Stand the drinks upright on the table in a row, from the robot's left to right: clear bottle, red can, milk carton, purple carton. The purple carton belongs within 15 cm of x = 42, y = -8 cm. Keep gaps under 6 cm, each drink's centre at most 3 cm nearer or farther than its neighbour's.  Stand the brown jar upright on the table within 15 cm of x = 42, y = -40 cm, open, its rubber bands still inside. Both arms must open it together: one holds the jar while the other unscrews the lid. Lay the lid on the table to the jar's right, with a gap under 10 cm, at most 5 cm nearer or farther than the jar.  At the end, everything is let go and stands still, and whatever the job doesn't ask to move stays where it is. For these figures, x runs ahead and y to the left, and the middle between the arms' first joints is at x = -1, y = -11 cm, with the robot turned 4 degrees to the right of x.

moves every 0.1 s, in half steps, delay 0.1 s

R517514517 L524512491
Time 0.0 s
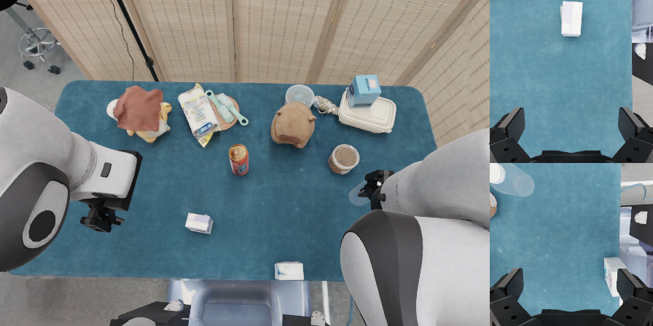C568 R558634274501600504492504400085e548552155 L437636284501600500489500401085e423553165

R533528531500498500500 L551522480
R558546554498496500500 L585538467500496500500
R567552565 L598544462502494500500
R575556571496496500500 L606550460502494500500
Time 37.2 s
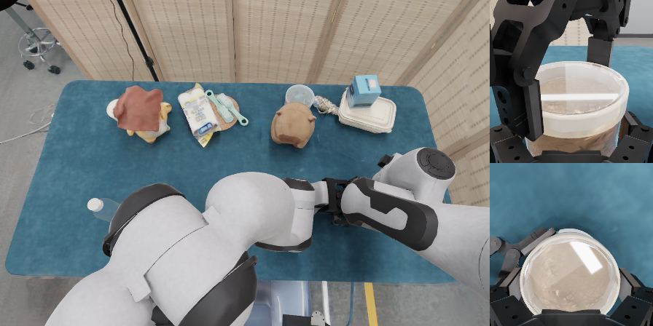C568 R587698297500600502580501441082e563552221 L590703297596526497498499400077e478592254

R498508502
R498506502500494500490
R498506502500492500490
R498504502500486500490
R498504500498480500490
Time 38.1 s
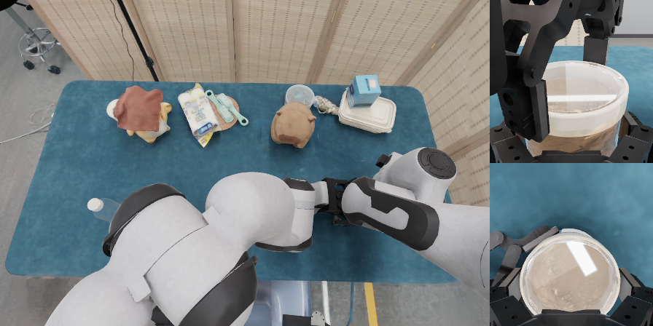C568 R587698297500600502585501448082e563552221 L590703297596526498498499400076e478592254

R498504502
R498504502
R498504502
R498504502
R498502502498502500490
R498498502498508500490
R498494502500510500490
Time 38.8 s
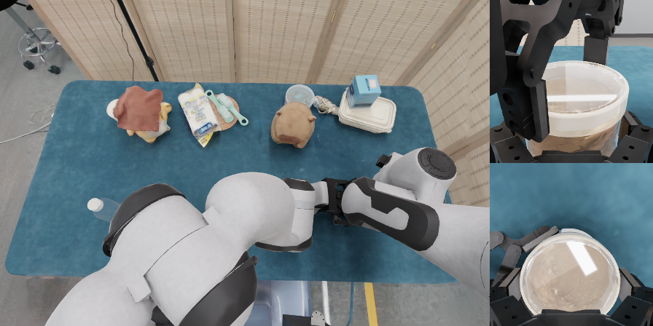C568 R587698297500600501584501446082e563551220 L590703297596526497497500400077e478592254

R498490502500510500490
R498484504500506498490
R498476504
R498478506
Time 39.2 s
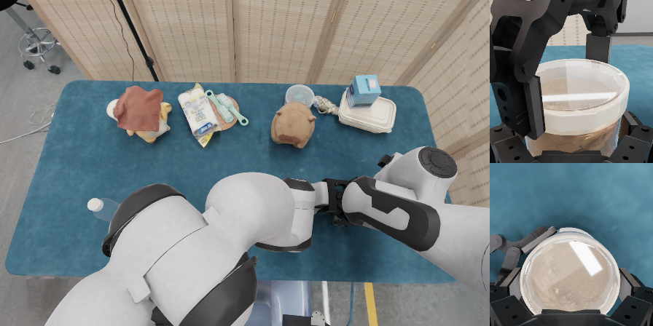C568 R587696297500600500581500442082e562551219 L590703296596527497497501400077e478592253

R500480504
R500480504
R500478500
R500482498 L496500508
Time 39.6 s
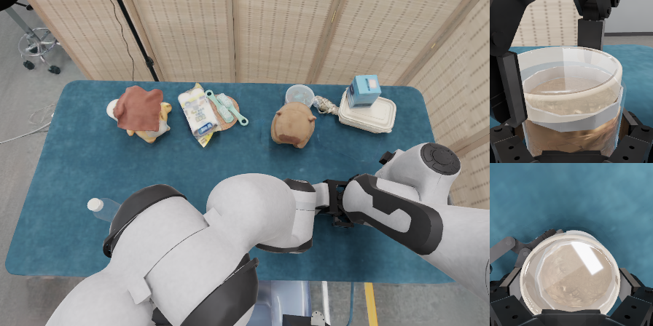C568 R587693297501600501581500442082e561550217 L591703295596527496496501400077e479592253

R500490498 L496500510
L496500510
L498500506
hold
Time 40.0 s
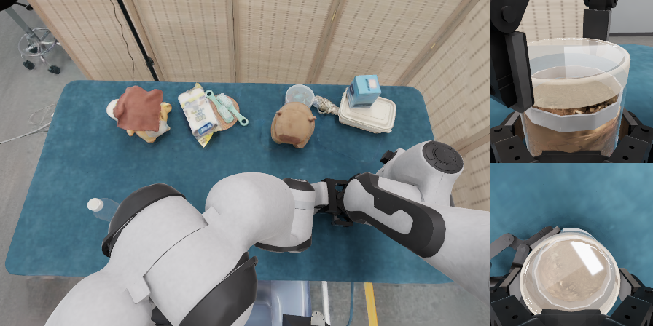C568 R587692297501600501581500442082e561550216 L590703296596527497497500400077e478591254

hold
hold
hold
hold
hold
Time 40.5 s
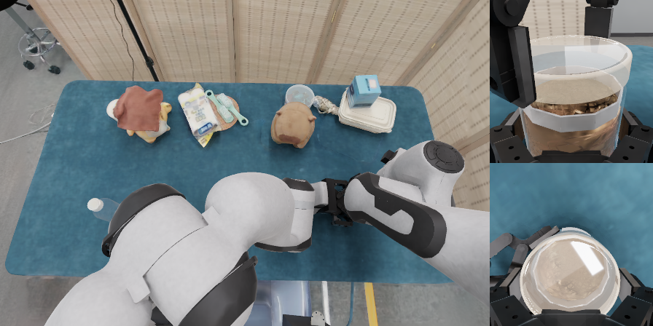C568 R587692297501600501582500442082e562550216 L590703296596527497497500400077e478592254

hold
R526500499
R550500498
R584502495500502502490
R596504496
R606512496
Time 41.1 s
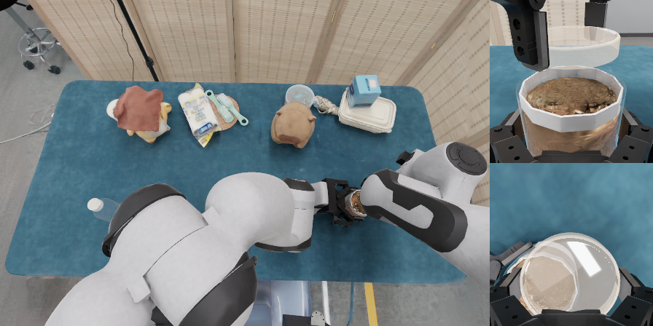C568 R604692296500600501581501441082e566552219 L590703296596526497497500400077e478592254

R608518496
R576546499498502502490
R544566502
R510566506
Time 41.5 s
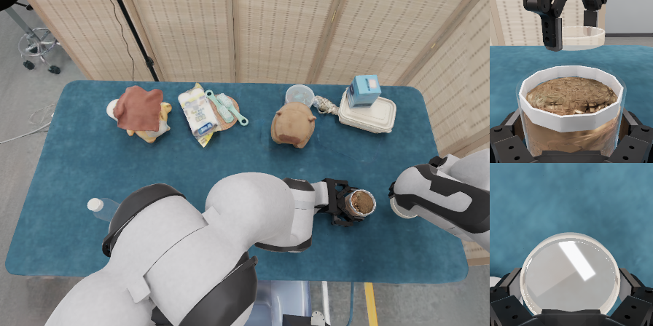C568 R618701295499600500580501441082e573556225 L590703296596526497497500400077e478592254

R504554504
R502534502
R502530502
R502524502
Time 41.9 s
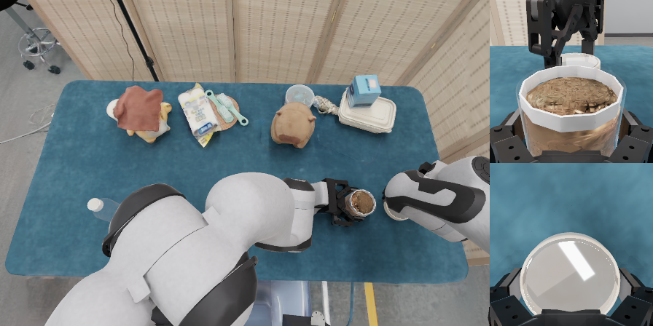C568 R618709295499600500580500441082e577560230 L590703296596526497497500400077e478592254

R502520502
R502510502
R502504504
R500502502
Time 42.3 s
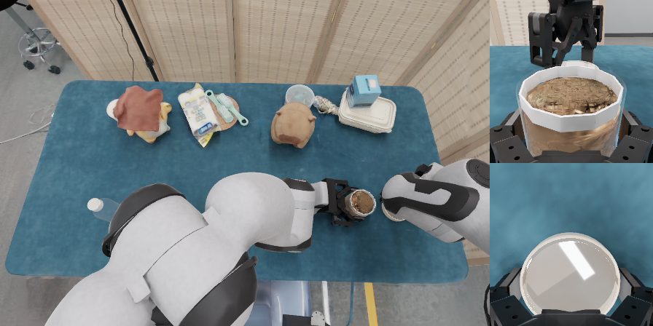C568 R618710295499600500580500441082e578561232 L590703296596526497497500400077e478592254

hold
hold
hold
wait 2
R500502502500500500514 L500500500500500500514
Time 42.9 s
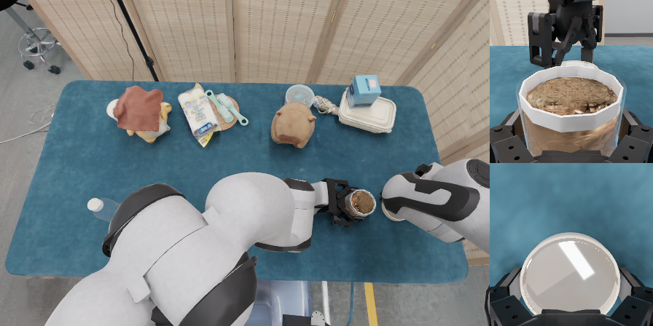C568 R618710295499600500580501441082e578562232 L590703296596526497497500400077e478592254

R500500500 L500500500500500500509
L500500500500500500509
hold
R500486500 L482496499
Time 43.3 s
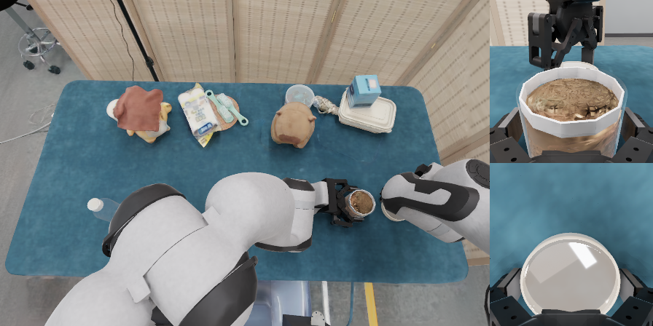C568 R618711295499600500580501441085e578561231 L590703296596526497497500400085e478591254

R500476500 L464492501
R500460498 L444470500
R498454496 L438452499
R498440494 L458416496
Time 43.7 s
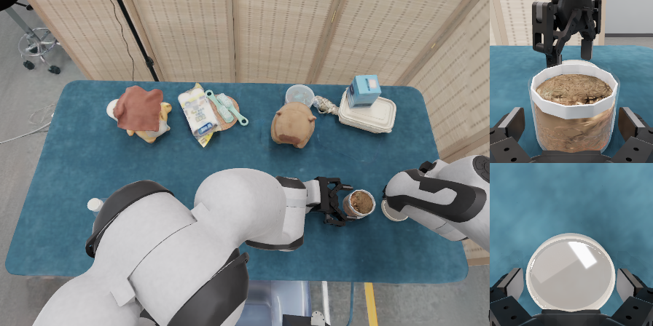C568 R619704296499600500580501441085e575558228 L581699297596526498498500400085e473584252

R496430496 L478390495
R498410496 L494394494
R498400494 L492416494
R498410494 L492466494
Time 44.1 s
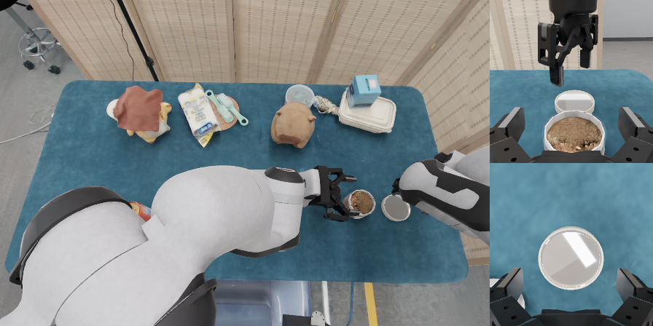C568 R619685296499600501581501441085e569552218 L578677297596526498497500400085e467572246

R498426494 L494494498
R498468496 L498508498
R498492496
R498506496
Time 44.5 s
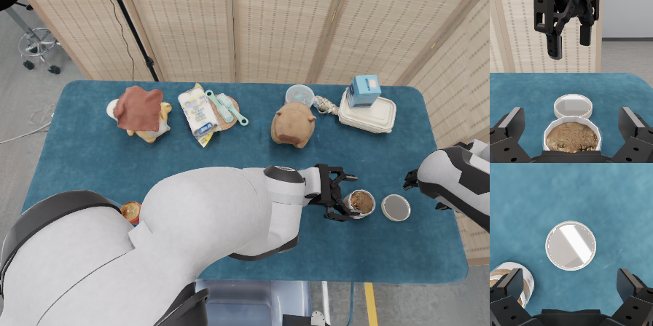C568 R618678295499600500581501441085e566549212 L578677297596526497497500400085e466570245

hold
hold
hold
hold
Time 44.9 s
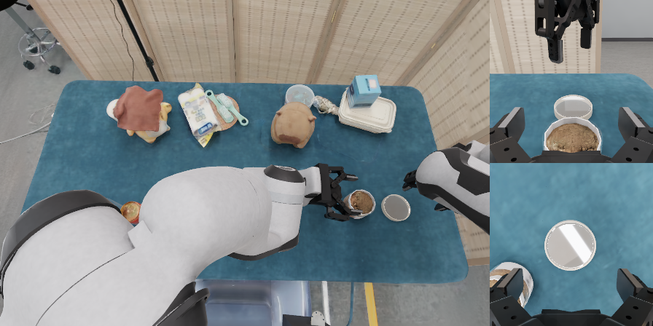C568 R619678295499600500580501441085e566549213 L578677297596526497497500400085e466570245

hold
hold
hold
hold
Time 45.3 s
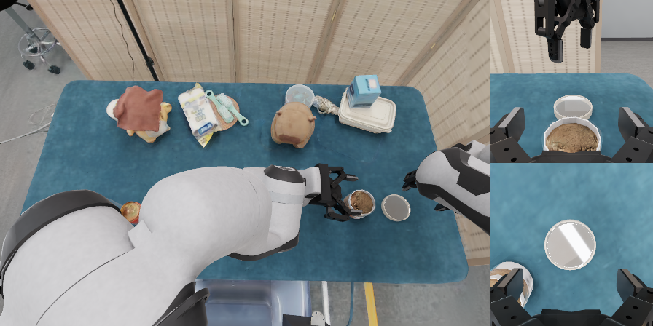C568 R618678295499600500580501441085e566549213 L578677297596526497497500400085e466570245

hold
hold
hold
hold
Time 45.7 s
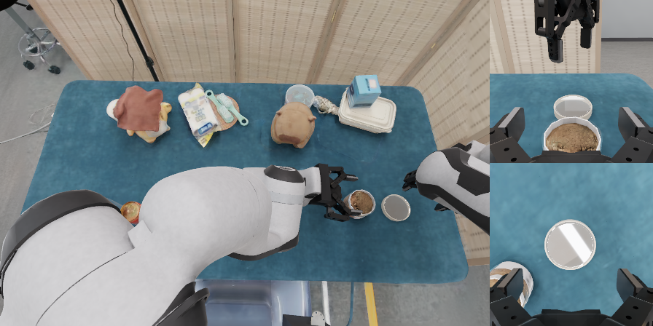C568 R618678295499600500580501441085e566549213 L578677297596526497497500400085e466570245

hold
hold
hold
hold
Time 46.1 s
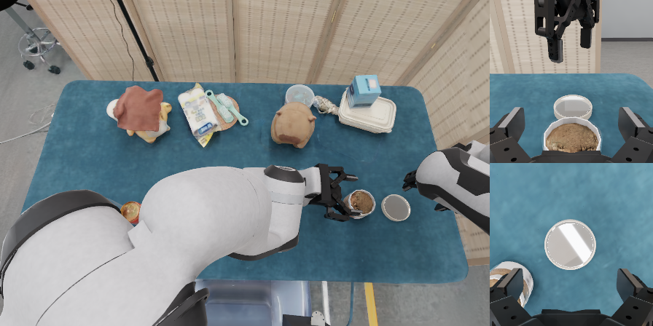C568 R618678295499600500580501441085e566549213 L578677297596526497497500400085e466570245

done
